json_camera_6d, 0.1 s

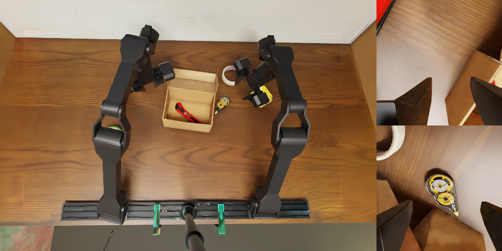R 207 -137 892, -33 29 90, 41 90 -14, 63. L -142 -139 832, -2 28 96, 93 -34 12, 36. Camera 895, 4 -33 -94
{"right": {"position": [0.207, -0.137, 0.892], "rotation": [0.852, -0.323, 0.413, 0.409, 0.902, -0.137], "gripper": 0.063}, "left": {"position": [-0.142, -0.139, 0.832], "rotation": [-0.359, -0.897, 0.257, 0.933, -0.339, 0.120], "gripper": 0.036}}

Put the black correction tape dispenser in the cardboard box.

{"right": {"position": [0.200, -0.141, 0.922], "rotation": [0.885, -0.121, 0.449, 0.274, 0.916, -0.294], "gripper": 0.064}, "left": {"position": [-0.208, -0.159, 0.845], "rotation": [-0.113, -0.959, 0.260, 0.993, -0.102, 0.054], "gripper": 0.038}}
